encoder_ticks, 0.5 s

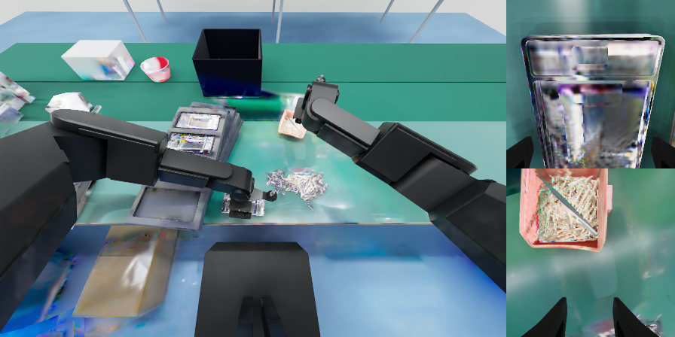R joints -48 22 61 -88 -33 -69 85, 636 -166 166, 39 -12 -91, -30 -95 -1, 34. L joints 60 -23 -112 100 52 -4 -65, 389 56 23, -1 0 -100, -100 9 1, 88. Torso joints 60. Base. Camera 217 23 573, 49 0 -87, 0 -100 0
1503,2298,2737,1049,1672,1259,3013,34,2726,1785,770,3182,2637,2000,1310,88,60,0,0,2048

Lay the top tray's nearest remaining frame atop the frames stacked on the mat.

1503,2298,2737,1049,1672,1259,3013,34,2730,1784,777,3200,2649,2004,1286,90,60,0,0,2048
